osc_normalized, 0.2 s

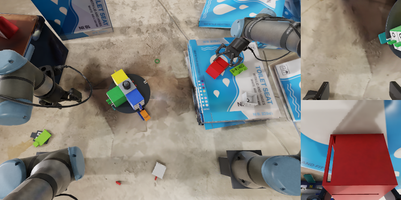R 555 -412 179, -47 51 -72, -74 -67 2, 77. L 282 355 291, -5 -9 -99, 25 -97 8, 87. Camera 75 7 945, 33 -1 -94, -1 -100 1

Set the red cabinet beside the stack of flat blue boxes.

[0.000, 0.001, 0.002, 0.000, 0.000, 0.000, 0.18, 0.000, 0.000, 0.000, 0.000, 0.000, 0.000, -1.00]
